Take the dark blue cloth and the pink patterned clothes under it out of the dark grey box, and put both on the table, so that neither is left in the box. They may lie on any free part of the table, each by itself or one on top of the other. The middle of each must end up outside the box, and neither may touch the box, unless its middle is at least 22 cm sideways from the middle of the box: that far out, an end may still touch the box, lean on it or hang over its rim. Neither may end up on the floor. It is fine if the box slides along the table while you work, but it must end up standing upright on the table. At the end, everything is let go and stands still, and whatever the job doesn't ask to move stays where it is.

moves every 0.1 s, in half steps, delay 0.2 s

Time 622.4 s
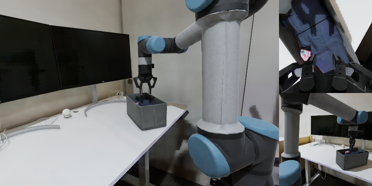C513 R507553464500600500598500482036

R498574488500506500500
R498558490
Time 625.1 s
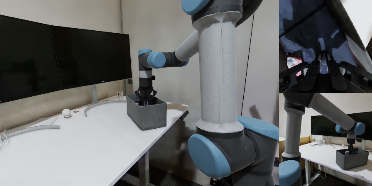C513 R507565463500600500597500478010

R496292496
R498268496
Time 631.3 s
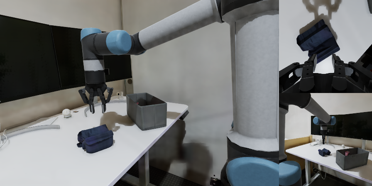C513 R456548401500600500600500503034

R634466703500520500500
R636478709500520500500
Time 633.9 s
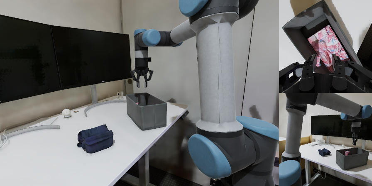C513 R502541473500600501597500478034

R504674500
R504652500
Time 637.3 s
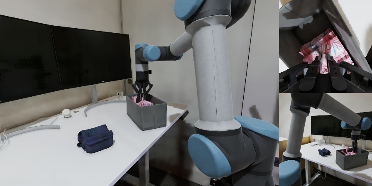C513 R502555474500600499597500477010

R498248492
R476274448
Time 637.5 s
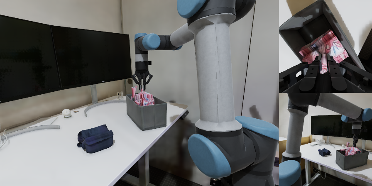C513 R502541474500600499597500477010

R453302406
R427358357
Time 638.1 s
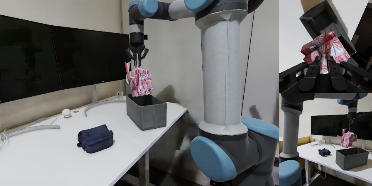C513 R495508461500600499597500477010

R386488277502490500491
R388492275502488500491
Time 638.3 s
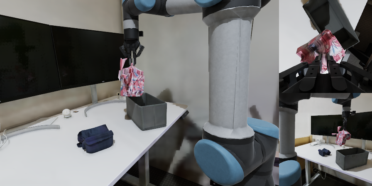C513 R488506448500600500597500477010

R388496275500486500491
R388496273500484500491
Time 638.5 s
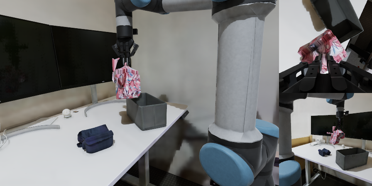C513 R481505435500600500598500479010

R388496273500482500491
R388496273500480502491
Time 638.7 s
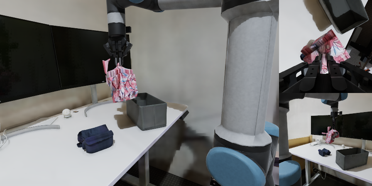C513 R472505419501600500598500483010

R388496275500478502491
R388498275500478502491
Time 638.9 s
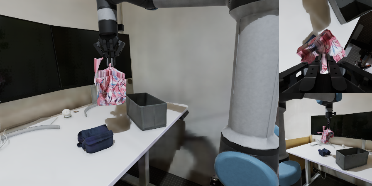C513 R467505409501600500599499485010

R386498275500478500491
R386502275498480500491
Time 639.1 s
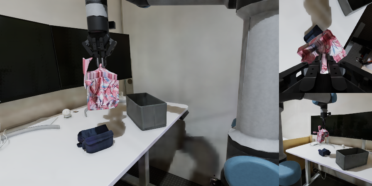C513 R460504396500600500599500490010

R386504275498480500491
R390536285498482500491
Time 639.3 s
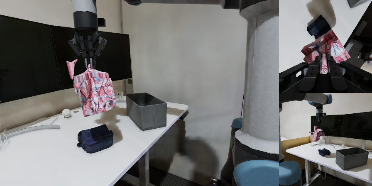C513 R453504383500600500600500494010

R394568295500484500491
R413620335500486500491
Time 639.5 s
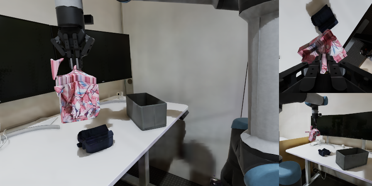C513 R445505367501600500600499499010

R429664371500490500491
R451700416500492500491
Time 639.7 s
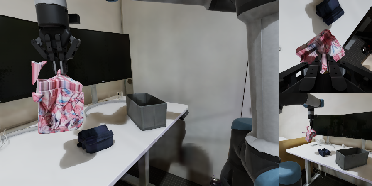C513 R440508358501600500600499502010

R468724452
R470734490
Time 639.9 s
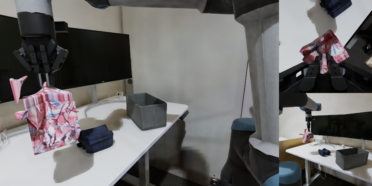C513 R435517349501600500600499504010

R468736520
R452704552
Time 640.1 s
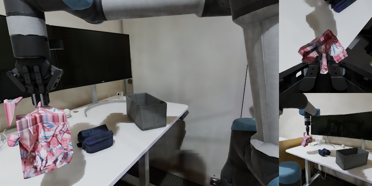C513 R432530346501600500600499505010

R441672579
R435632591
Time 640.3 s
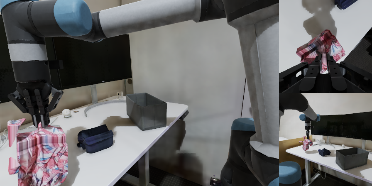C513 R430543347501600500600499506010

R433600597
R439574587
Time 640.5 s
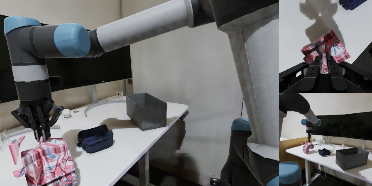C513 R427554351501600500600499506010

R445556576
R460536554
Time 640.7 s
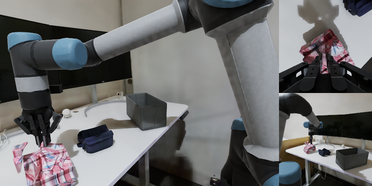C513 R423561357501600500600499506010

R474522536
R484512520
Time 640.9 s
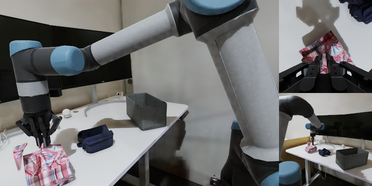C513 R420565362501600500600499506010

R492506510
R496504504
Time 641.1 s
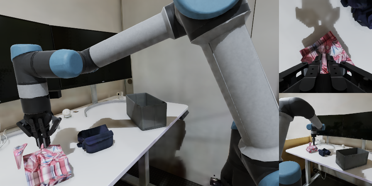C513 R418566364501600500600499506010

hold
hold
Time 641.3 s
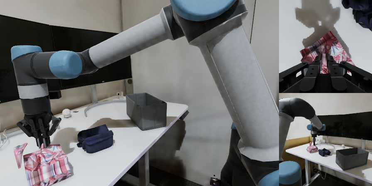C513 R417567365501600500600499506010

R502498496
R502498496
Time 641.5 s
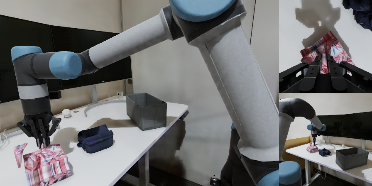C513 R417567366501600500600499506010

R504498496
R504498496
R504498496
R502498496
R502496498
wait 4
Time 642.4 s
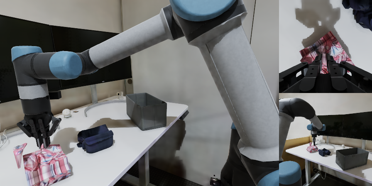C513 R417567365501600500600499506010

hold
R500500500500500500524
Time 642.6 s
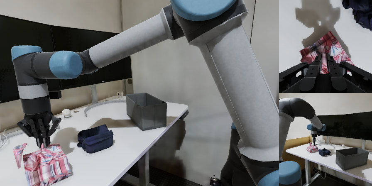C513 R417567365501600500600499506010

R500498500500500500524
R500482500500500500538
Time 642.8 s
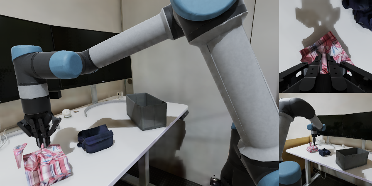C513 R417567365501600500600499506010

R500468500500500500538
R498432500500500502540
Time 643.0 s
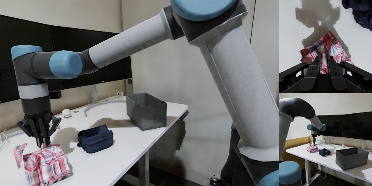C513 R417567365501600500600499506015

R498402500500500502529
R498380500500500502531
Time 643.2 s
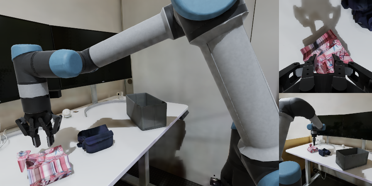C513 R417565365501600500600499506039

R498368500500500502529
R498380500500500502526
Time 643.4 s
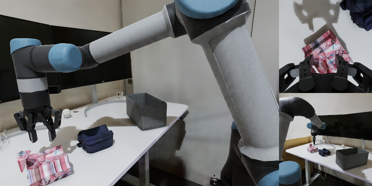C513 R417560365501600500600499506053

R498396500500500500523
R498428500500500500510
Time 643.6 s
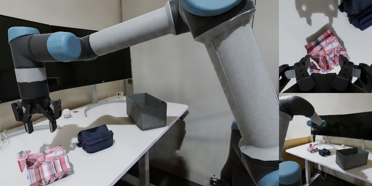C513 R417553365501600500600499506068

R498454502500500500508
R496474502
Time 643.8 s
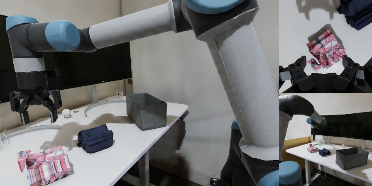C513 R417546365501600500600499506080

R496484502
R496490502
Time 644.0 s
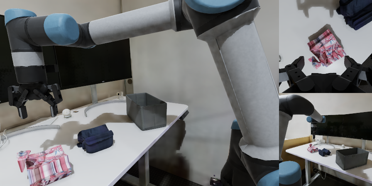C513 R418543365501600499600499506085

R496494502
R498496502
